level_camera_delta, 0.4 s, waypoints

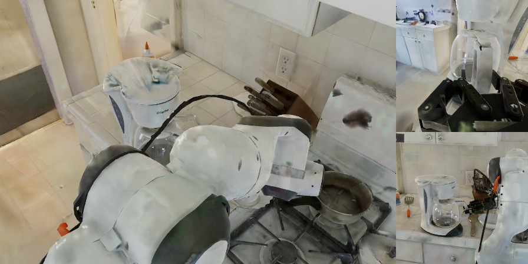R -12 686 656, -87 21 44, 44 -5 90, 51. Camera 816, 0 68 74, 100 0 0

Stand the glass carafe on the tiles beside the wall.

R498464511496502506499
